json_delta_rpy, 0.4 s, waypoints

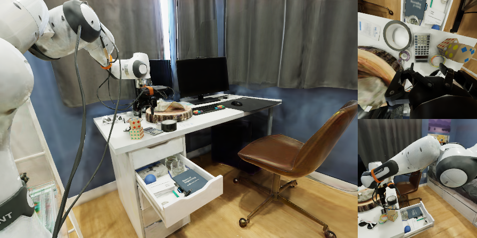R 565 523 96, -2 2 -100, -100 -8 2, 78. Camera 126 -392 357, 57 77 -28, 79 -61 -7

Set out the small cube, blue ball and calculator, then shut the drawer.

{"arm": {"position": {"x": 6.9, "y": -1.7, "z": -20.0}, "rotation": {"roll": -5.6, "pitch": -0.7, "yaw": 0.5}, "grip": 0.93}}
